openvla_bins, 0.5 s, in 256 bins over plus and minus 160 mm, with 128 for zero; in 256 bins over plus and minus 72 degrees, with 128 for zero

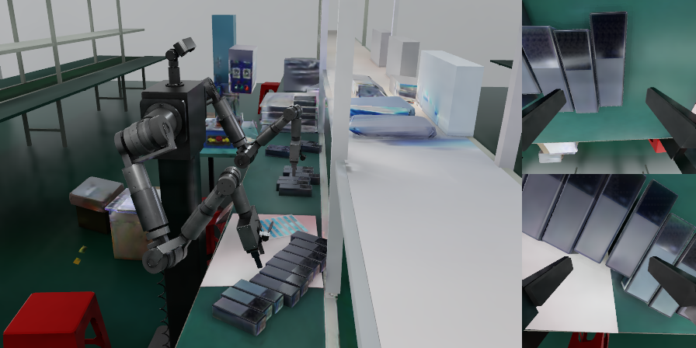R -2 276 1558, 30 90 31, -9 34 -93, 80. L 165 -17 2319, -1 94 35, -14 34 -93, 80. Camera 903, 0 -94 -34

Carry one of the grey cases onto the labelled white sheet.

147 116 171 127 138 130 255 128 128 128 128 128 128 255
